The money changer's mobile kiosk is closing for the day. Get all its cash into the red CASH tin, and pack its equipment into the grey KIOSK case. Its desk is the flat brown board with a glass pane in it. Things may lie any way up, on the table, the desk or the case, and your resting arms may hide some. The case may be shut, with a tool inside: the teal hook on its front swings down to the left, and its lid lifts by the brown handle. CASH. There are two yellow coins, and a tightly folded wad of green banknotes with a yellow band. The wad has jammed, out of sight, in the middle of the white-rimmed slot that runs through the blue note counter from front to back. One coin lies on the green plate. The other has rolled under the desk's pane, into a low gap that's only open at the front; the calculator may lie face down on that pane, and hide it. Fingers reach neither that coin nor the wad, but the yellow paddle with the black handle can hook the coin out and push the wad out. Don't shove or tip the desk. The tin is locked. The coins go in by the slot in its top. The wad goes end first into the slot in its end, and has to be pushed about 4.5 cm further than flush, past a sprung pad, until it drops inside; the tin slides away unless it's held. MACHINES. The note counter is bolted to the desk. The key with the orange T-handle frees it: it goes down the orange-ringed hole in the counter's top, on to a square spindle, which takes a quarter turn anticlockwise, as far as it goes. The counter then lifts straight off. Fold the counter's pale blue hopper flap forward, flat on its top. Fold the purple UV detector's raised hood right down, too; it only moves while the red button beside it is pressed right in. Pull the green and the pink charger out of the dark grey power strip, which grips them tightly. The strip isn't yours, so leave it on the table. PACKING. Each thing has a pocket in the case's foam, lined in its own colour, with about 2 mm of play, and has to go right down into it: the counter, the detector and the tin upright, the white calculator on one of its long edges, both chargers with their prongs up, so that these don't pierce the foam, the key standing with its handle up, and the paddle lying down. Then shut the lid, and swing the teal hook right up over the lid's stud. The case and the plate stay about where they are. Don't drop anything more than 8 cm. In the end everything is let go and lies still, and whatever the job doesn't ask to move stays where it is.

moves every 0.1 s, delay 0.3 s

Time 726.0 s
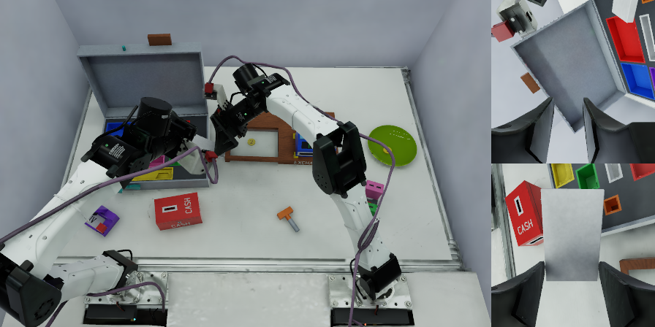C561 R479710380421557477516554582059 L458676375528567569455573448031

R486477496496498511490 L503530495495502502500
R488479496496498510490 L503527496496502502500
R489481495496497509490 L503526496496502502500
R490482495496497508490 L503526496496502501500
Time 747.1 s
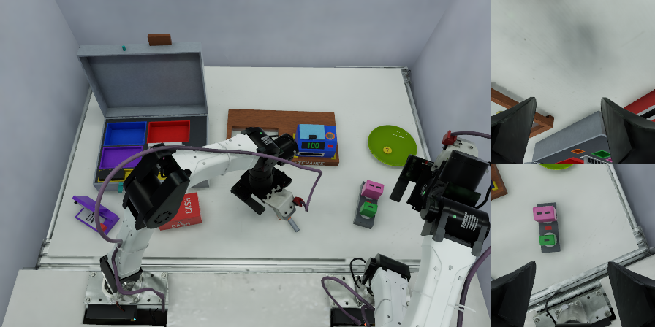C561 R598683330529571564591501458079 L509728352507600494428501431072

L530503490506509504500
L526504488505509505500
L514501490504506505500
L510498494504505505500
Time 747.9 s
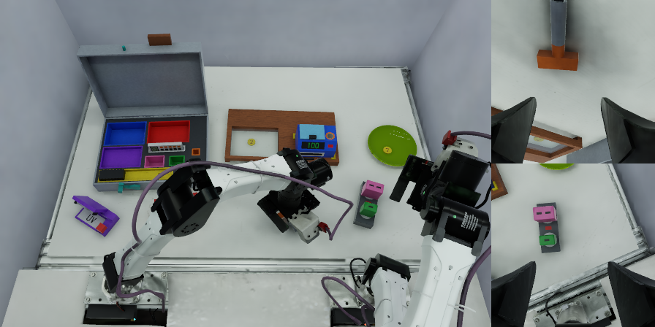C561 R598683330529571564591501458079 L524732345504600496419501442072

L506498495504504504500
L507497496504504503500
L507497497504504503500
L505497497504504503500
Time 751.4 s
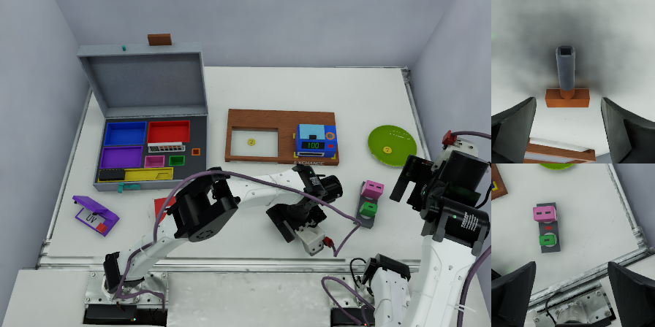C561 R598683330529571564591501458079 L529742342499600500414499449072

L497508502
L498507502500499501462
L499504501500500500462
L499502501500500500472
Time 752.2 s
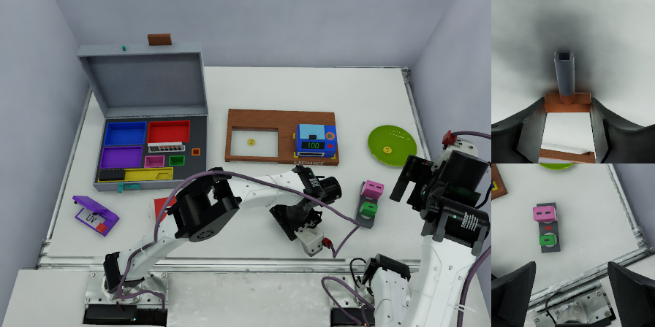C561 R598683330529571564591501458079 L529744342499600500414499448046

L500502500
L500502500
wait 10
L500499500
L500496500
L500488500
L500479500
L498473501499495499490
L498467502498491497490
L497468504496483496490
L495469504494478495490
L496470504493474493490
L496472501492472493490
L498471499491471493490
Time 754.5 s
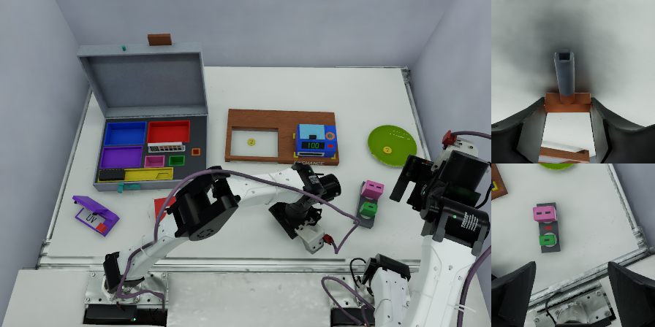C561 R598683330529571564591501458079 L527742343499600498420498440046

L499469498491471492490
L501468498491471492490
L501466499491471492490
L503465500491471491490
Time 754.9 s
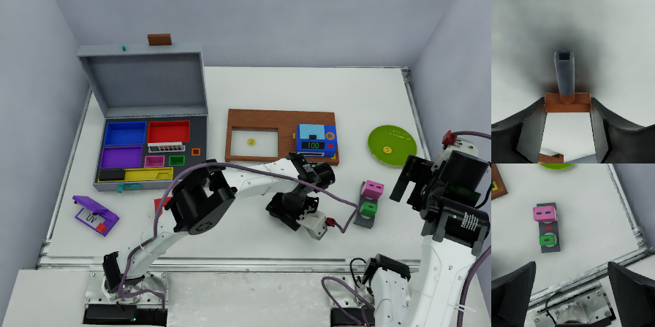C561 R598683330529571564591501458079 L525743345502600492438495422046

L504463500491471491490
L505462500491472491490
L506461500492472490490
L508460500491472490490
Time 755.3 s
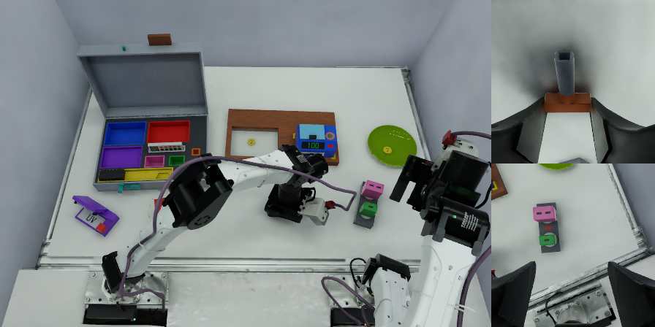C561 R598683330529571564591501458079 L522743346507599485461489409046

L508460500491472490490
L508461500490472491490
L508462500490472492490
L508461500490472492490
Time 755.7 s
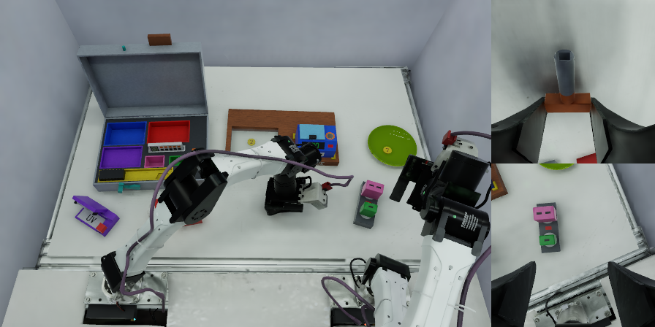C561 R598683330529571564591501458079 L521740346513597480486482403046

L509460500490472491490
L510458501490472491490
L510458502489472491490
L510458502488472491490
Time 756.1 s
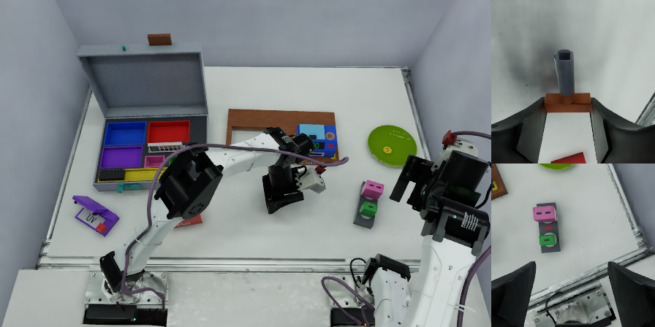C561 R598683330529571564591501458079 L520738347519595476512473404046

L510458502488473491490
L510457503488473491490
L511455503488474491490
L511454504487474492490
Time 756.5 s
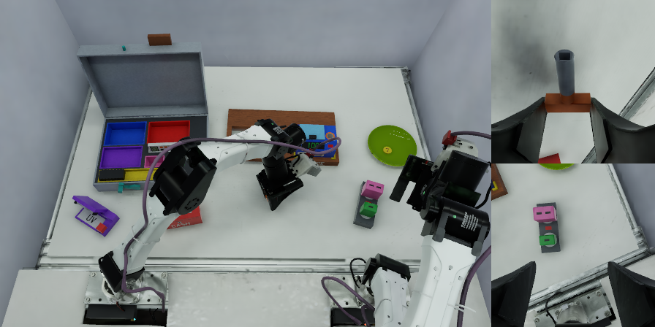C561 R598683330529571564591501458079 L520736349528592473536464414046

L510454504487474492490
L510453505487474492490
L511452506487474492490
L511450506486474491490
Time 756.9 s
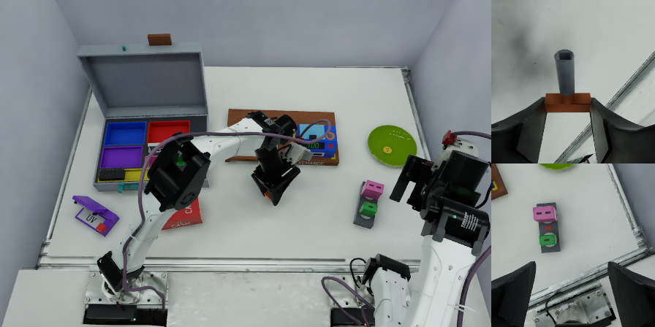C561 R598683330529571564591501458079 L521732350535589470556455430046

L510450506486475491490
R487500507501499502460 L509451506486476491490
R473501513503499504460 L509451507487477492490
R471501515503500505466 L509454505489482492490
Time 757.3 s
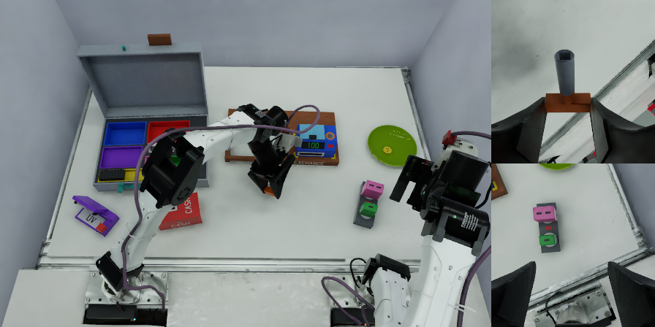C561 R598683330529571564591501458079 L521728353543585469570447453046

R472501516504505506492 L509454505490484492490
R476501517505509506495 L508454505490485491490
R473501520505509506500 L507454506491485491490
R470500522506509507500 L507452508491485491490
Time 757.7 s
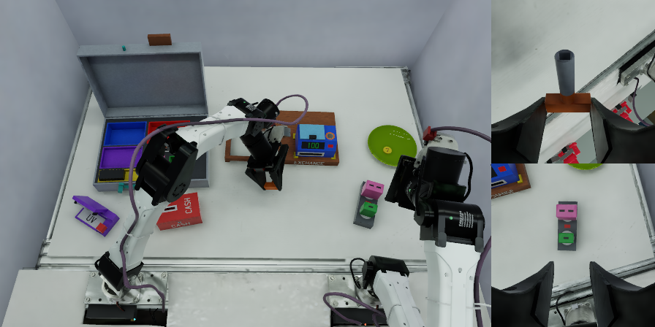C561 R588683334519571568595505468034 L521724356549581468578443475046

R471500523507511508500 L506451508490484491490
R472499523507511508500 L506452508490485491490
R470498524508510508500 L506451508490485491490
R469497525508509508500 L505451508490485491490
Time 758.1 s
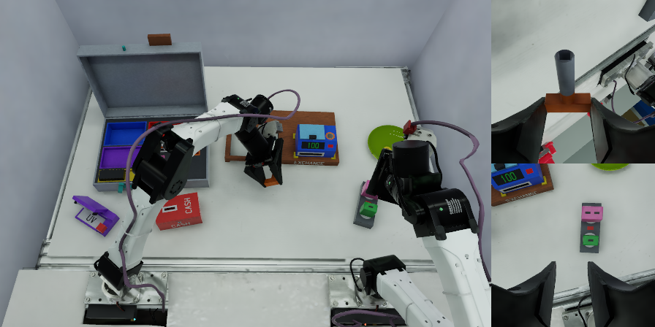C561 R576684340513571570595511471034 L521721358555578468580441493046

R469496525509508508500 L505451507490486492490
R468495526509508508500 L504450508490485491490
R467493527510508508500 L504450509489485491490
R468492526510507508500 L503450509490486491490
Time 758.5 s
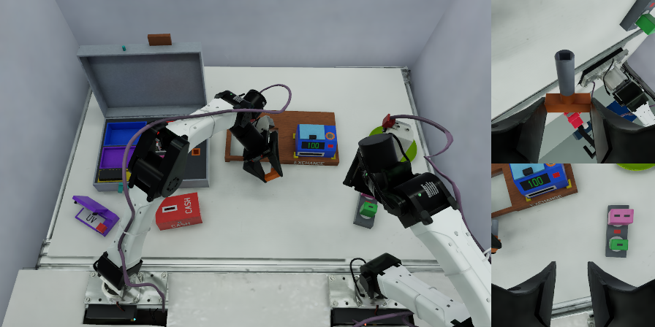C561 R564685346509569572594518470034 L521718361560574469580440512046

R466491527510506509500 L502449510489486491490
R465490527510506510500 L502449509489486491490
R466489527510505509500 L502449508489487491490
R464489527510505509500 L501448509489487491490
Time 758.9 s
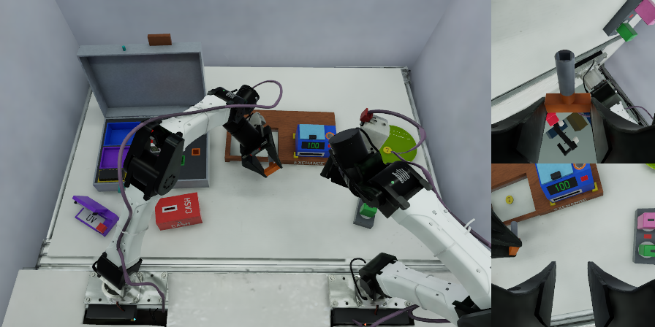C561 R552686352506567574592525471034 L521715365565570470576443530046

R463489527510505509500 L501447509489487491490
R465488527510505510500 L500448509489487491490
R464488527510504510500 L499447510489487491490
R464489527510504510500 L498446510488487490490
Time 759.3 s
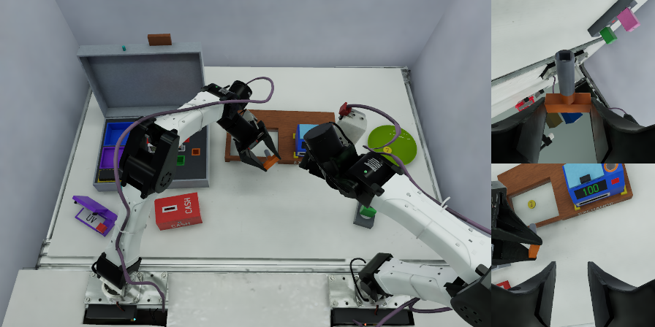C561 R540687359502564577591531472034 L520711368569566470571447547046

R464488526510504509500 L498448509488488490490
R467488524509504509500 L498449508489489490490
R474488521508504508500 L498451506490490491490
R480488518508504507500 L499452504492492491490
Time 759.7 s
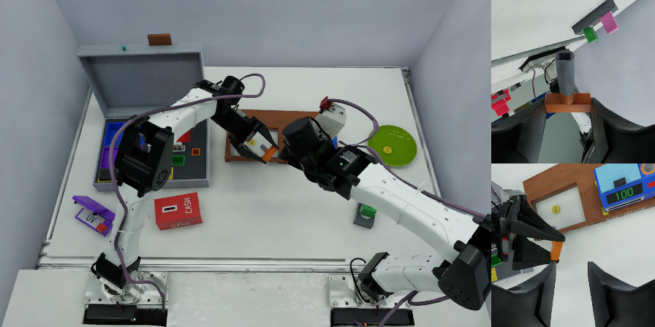C561 R528687366497560580589539475034 L519707373574561472562453563046

R485488516507504506500 L499453503494493491490
R488489513506504505500 L499454502495495491490
R491490511505504504500 L499456501497496492490
R495491508504504503500 L499456502497496492490
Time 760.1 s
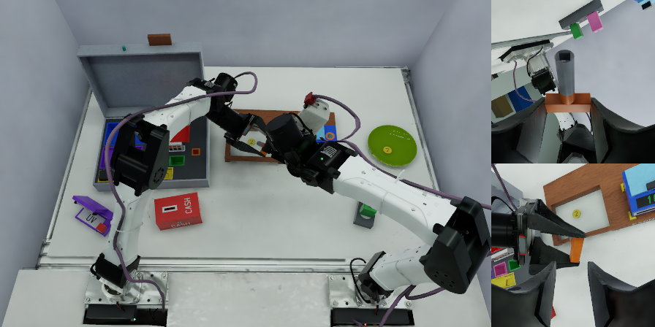C561 R520687370493556583586545477034 L518704375577558474555460573046

R499492506504504503500 L499455502496496492490
R502493505503504502500 L498454503496495491490
R503493504503504502500 L497453504495495491490
R503494504503504501500 L498454502497496491490
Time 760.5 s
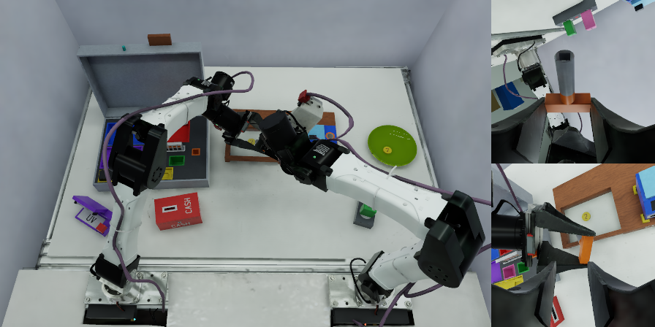C561 R517686372492554584585547478034 L517703377579556474551465578046

R503494504502504501500 L499456500499498492490
R503495503502503501500 L501458497501499492490
R502496502 L502458496502500492490
R502498501 L502459496503500492490
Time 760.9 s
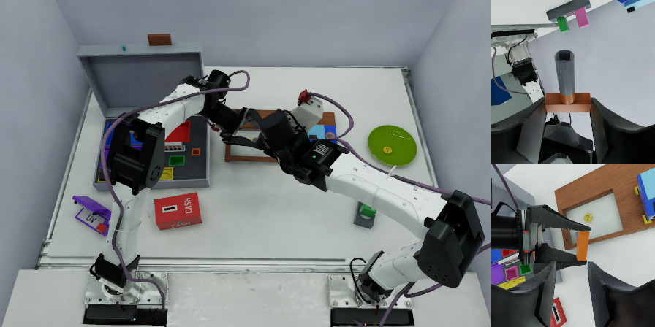C561 R517686373493553585585548477034 L516701379580554475547469583046

L501460496503501492490
L501463496503501493490
L501474497502501495490
L501486499
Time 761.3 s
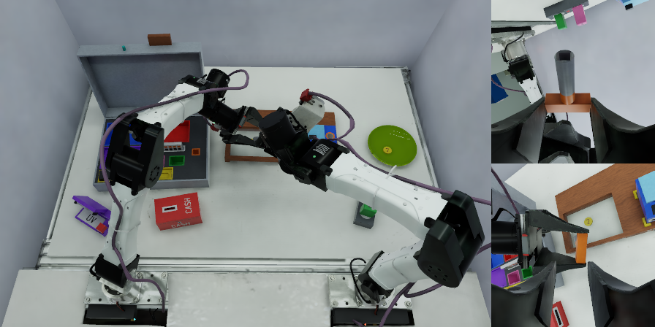C561 R517685373494552585584549476034 L516697379582552475546468583046

L500497500
L500502500
L500504500
L500504501
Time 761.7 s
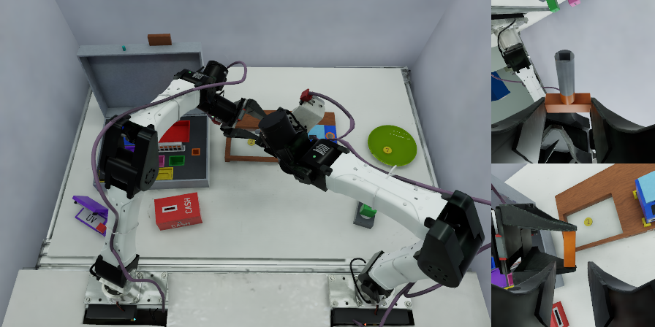C561 R517685373495552585584549476034 L516690378584548476544463582046

L500504501
L500504502
L500505501
L500505501
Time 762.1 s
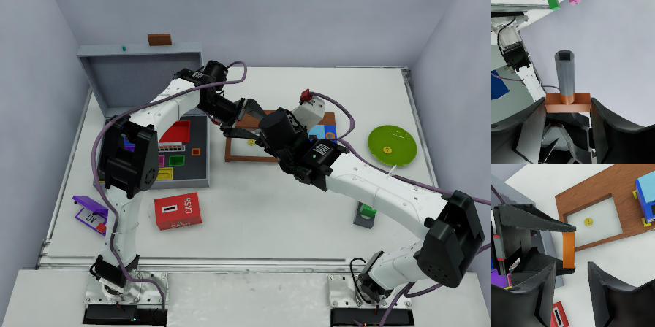C561 R517685373495552585584549476034 L516689378584548475545464582046

L500505501
L500505501
R499500503 L500505501
R499500506 L500505501
R498501510499501500500 L500505501
R496503513 L500505501
R497506512 L500505501
R498512510 L500504501
R498513509 L500503501
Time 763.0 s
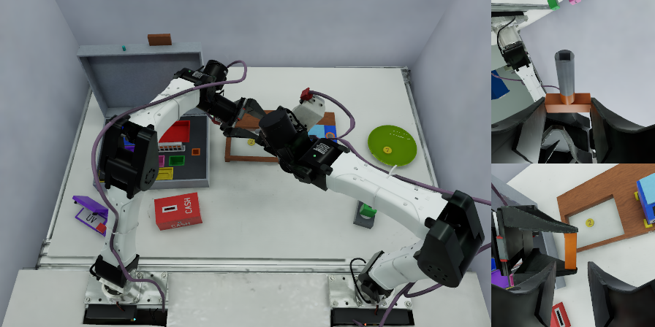C561 R517683375494550586583550476034 L516689378584548475544464582046

R497512510 L500502501
R497511509
R497511509
R497511509
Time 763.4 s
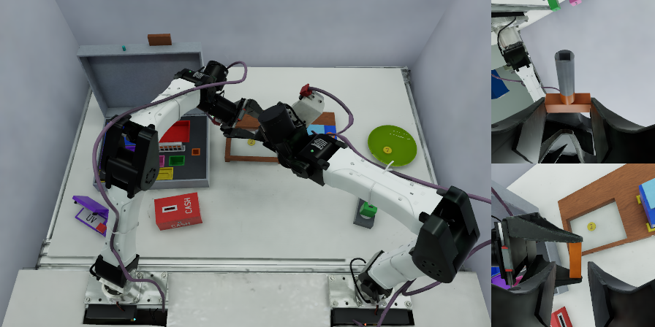C561 R517684377495551586583550475034 L516690378584548475545465582046

R498510508
R498509506
R498507504
R498507503
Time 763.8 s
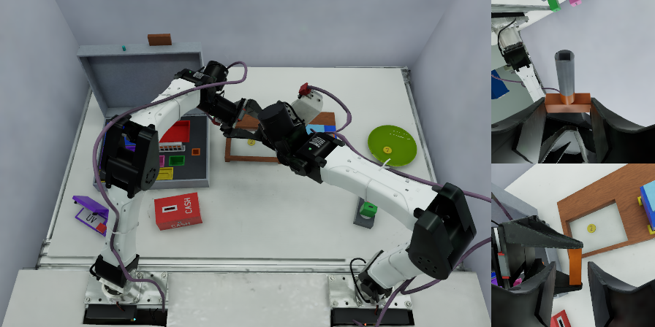C561 R517686379495551586583550474034 L516690378584549475545465582046

R498508503
R498508503499498498471
R499507503499499498471
R499504502499499499481
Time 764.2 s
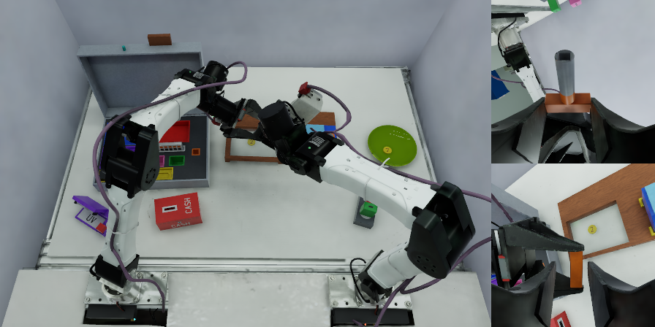C561 R516686380495551586583550475034 L516690378584549475545465582046

R498501500500499500492 L501499498
R498500500500499500492 L502499498
R498500500500499500492 L501499498
L501499499
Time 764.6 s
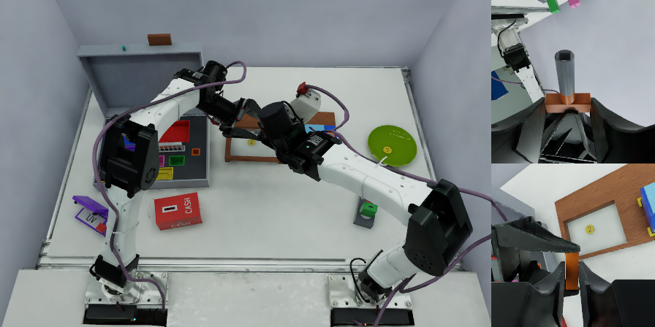C561 R517687380495552585584548475013 L516691379584549476544465583046

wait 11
L500499499500500499521
L500499499500500499521
L500499499500500499519
R503498500
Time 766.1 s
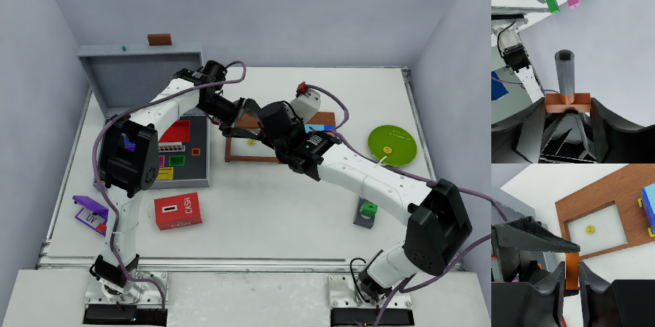C561 R516687381495552585584548475013 L516691379584549476544465583047

R503497500 L500499498
R503497500 L500499498
R503497500 L500498498
R503497501 L497496499
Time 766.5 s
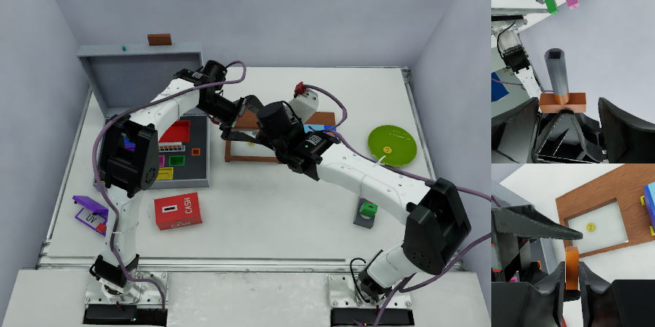C561 R516688380494553585585548476013 L516691379584549476544464582066

R503498501 L495494501
R503498500 L487489503
R502498500 L480485505
R502498500 L470478508
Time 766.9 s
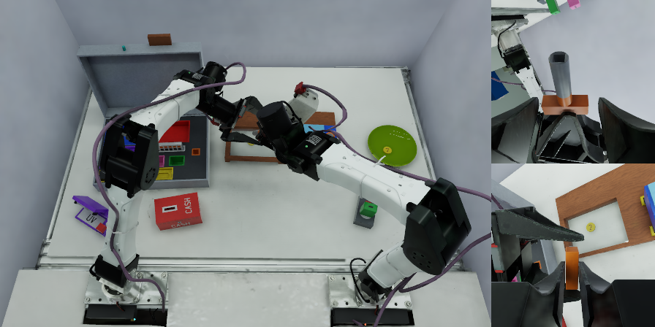C561 R516688380494553585585548476013 L516691379584549476544465583066

R502498500 L460473512502500500500
R501498500 L463478510
R505493507497500497490 L471490504504501504500
R509489514494498493490 L481503499506502507500
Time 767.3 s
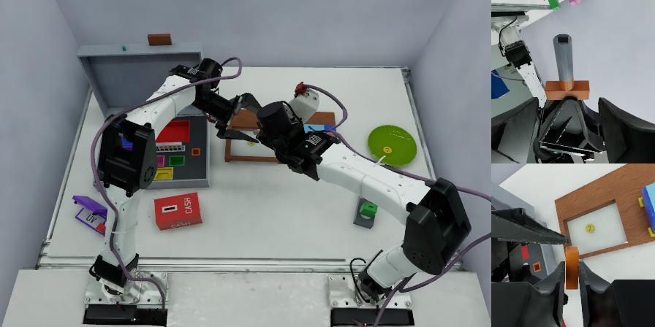C561 R516688381495553585585548476013 L510686381585548477544462582066

R518487522489496488490 L494513496512503510500
R525497525483492483490 L502517496518503513500
R533519519476488480490 L508518496524503514500
R538533512471485479490 L512514497528503514500
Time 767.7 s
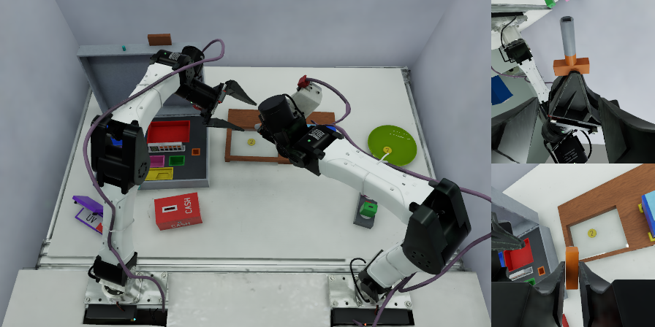C561 R518679386496551586583549475013 L504682383584550480544458579066

R528536500475486484490 L508507503525501510500
R526534498474484486490 L506507508526500510500
R526532499474484487490 L505511510527499511500
R519525501478485490490 L504511510522499510500
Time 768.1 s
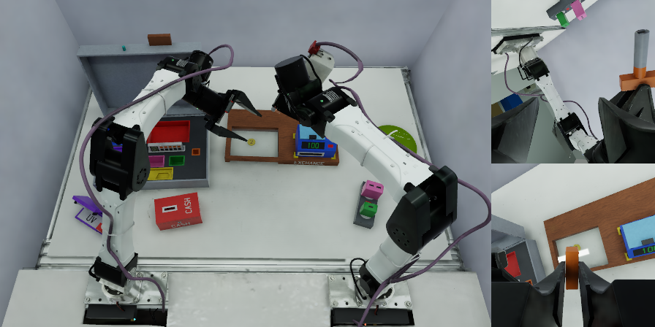C561 R530679396502564577590533471013 L508687378578561485552450569066

R527527504477486490490 L507510508524500511500
R530529501475485489490 L509508510527500511500
R522525499478487491490 L504507510524499510500
R527526500477487491490 L506506510526500510500
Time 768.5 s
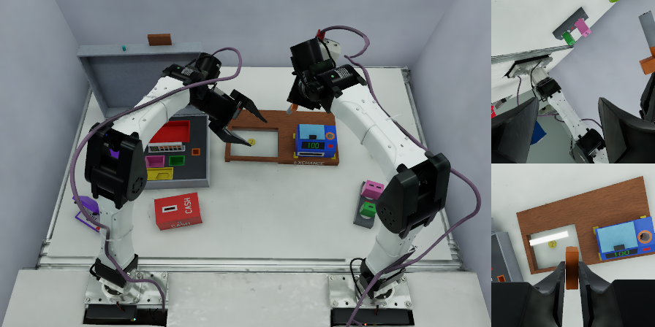C561 R539682399502575566594521474013 L510690378573568495556443560066

R530528498474486490490 L507505513528500510500
R524524497477487493490 L504505514524499509500
R529530496476487494490 L506505513525499509500
R532536488473487494490 L506505515527499510500
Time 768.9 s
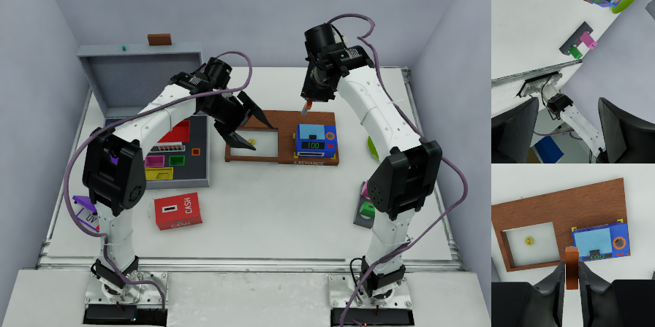C561 R547684404503583555597510479013 L513693376568573506562438548066

R525531488476487496490 L504504515525498509500
R526537487477488498490 L507502515527499509500
R526544480476488500490 L508502516529498509500
R519537481480489501490 L504500517525498508500
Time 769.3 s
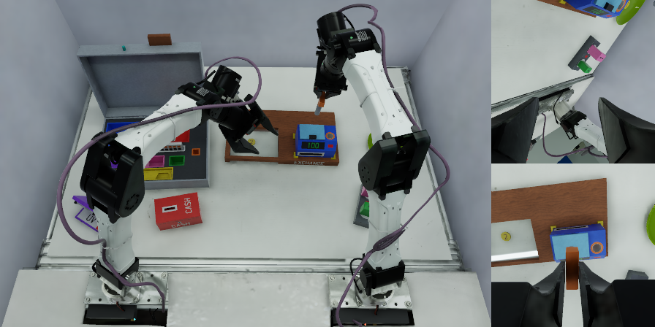C561 R557688409505590544599502485013 L516697374563576516568436536066

R512535484484491502490 L506500517527498509500
R504535485486493502490 L508499520530498509500
R498533485488494503490 L509503521533498511500
R495527490492495503490 L512503521535498511500
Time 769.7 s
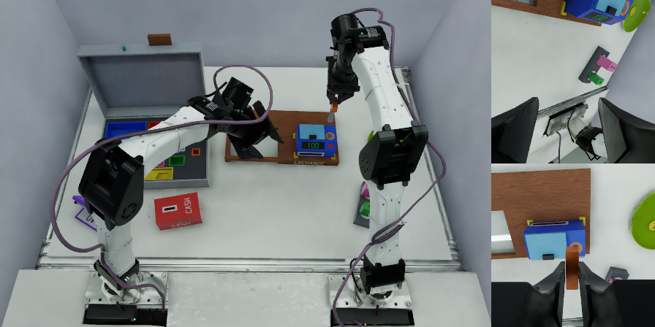C561 R566695407505594533599498490013 L520701373559576527573435523066

R494518493495496503490 L512501526536498511500
R494510494497496503490 L511500530537497511500
R495504495498496503490 L511498532537497510500
R495502494497496503490 L511499532537497510500
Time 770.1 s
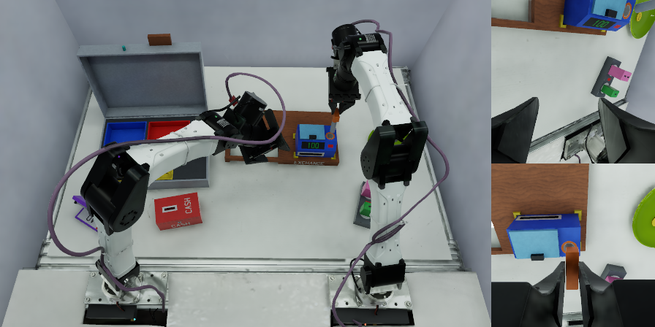C561 R566704404504597525600497492013 L524707372553574542579439506066

R495500492497497503490 L511503531536497511500
R495500492497497503490 L511507530536496512500
R496500492497497503490 L512511529535496512500
R498500493497498502490 L511511528535495512500
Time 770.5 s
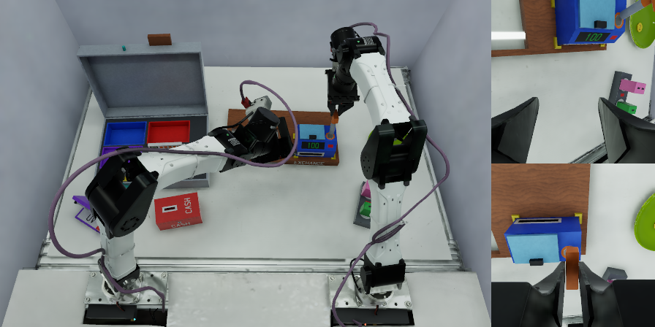C561 R566705405504597526600497493013 L529708374551563559583446486066

R499499494 L511507528535495511500
R499499495 L510504528535495510500
R500499496 L510502527535495510500
R501499498 L509501525534495509500
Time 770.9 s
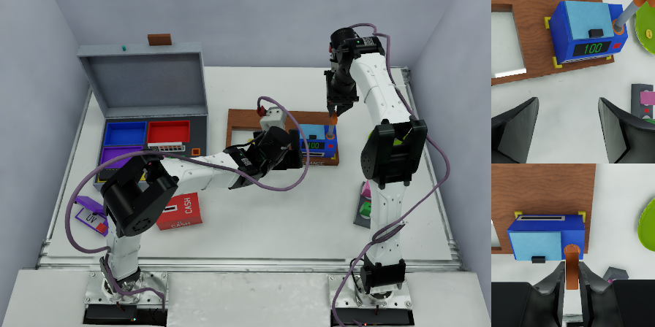C561 R565705404501597524600500496013 L534715376547550572587461470066

L505496522527494507500
L502494519524493505500
L501492518522493504500
L501494517521493504500
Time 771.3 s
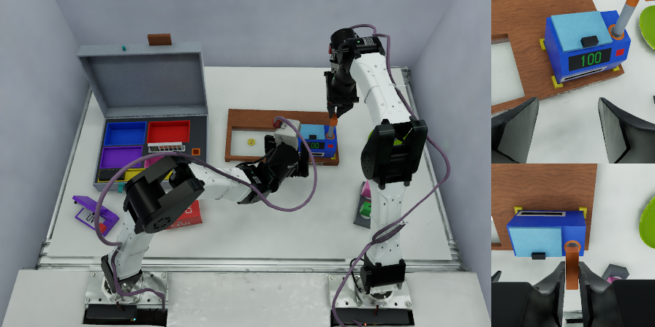C561 R565705403501597523600500496013 L539721379546534582588479459066

L500499514518494504500
L500499513517494504500
L501495513516494503500
L501495512516494502500
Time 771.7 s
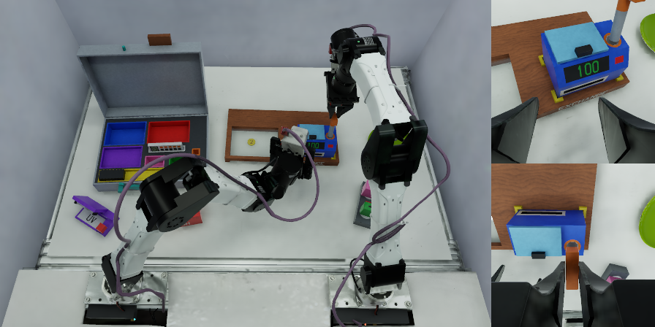C561 R565705403501597523600500496013 L541722381546523586589489455066

L501494511514494501500
L500490511511494499500
L499486511509493498500
L498485511507493497500
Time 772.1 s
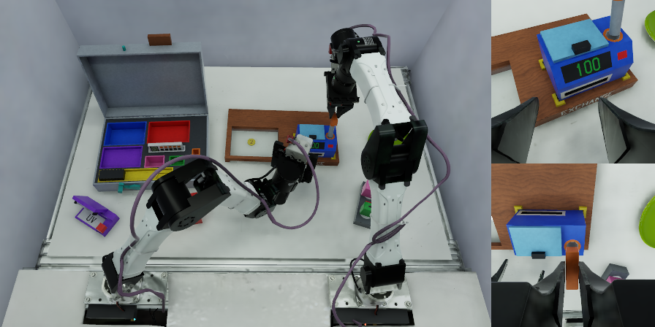C561 R565705403501597523600500496013 L542724382546517587588499453066

L498487510506493497500
L498490509505493497500
L497493508504494497500
L497497505502495498500
